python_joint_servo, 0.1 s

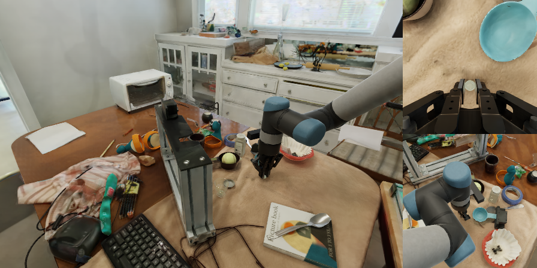R joints -195 -58 110 -141 -90 7, 581 -12 33, -1 1 -100, -37 -93 0, 15. Camera 295 576 579, 63 -58 -51, -68 -73 -2
arm.servo_j([-3.398, -1.007, 1.915, -2.467, -1.567, 0.119])
arm.gripper.move(0.015)

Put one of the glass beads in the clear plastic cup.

arm.servo_j([-3.398, -1.052, 1.904, -2.421, -1.568, 0.118])
arm.gripper.move(0.000)
